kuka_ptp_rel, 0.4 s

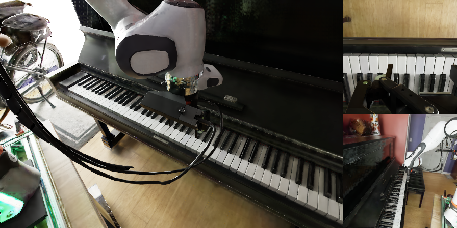R joints -13 14 -11 -134 5 149 -45, 468 -211 109, -1 0 -100, -30 95 0, 86. Camera 231 -475 533, 42 57 -70, 77 -64 -6

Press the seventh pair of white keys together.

PTP_REL {A1 0.01, A2 0.04, A3 -0.05, A4 0.05, A5 0.02, A6 -0.04, A7 -0.04}
GRIP(86.9)
